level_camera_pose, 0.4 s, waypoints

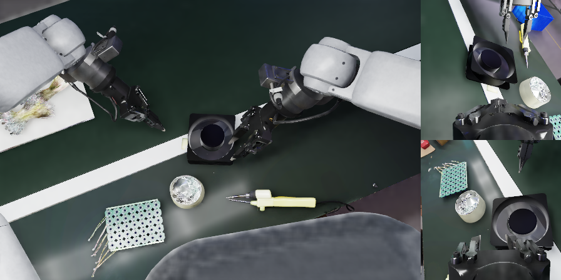R 52 878 243, -54 78 -32, -7 34 94, 44. L -115 896 299, 63 67 -39, -4 -48 -88, 0. Camera 954, 0 96 29, 100 0 0
R513719311446578468493534594044 L471724325563567461496452412000

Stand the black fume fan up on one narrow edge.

R517720315445576466497539592041 L473724325562567460496452413000
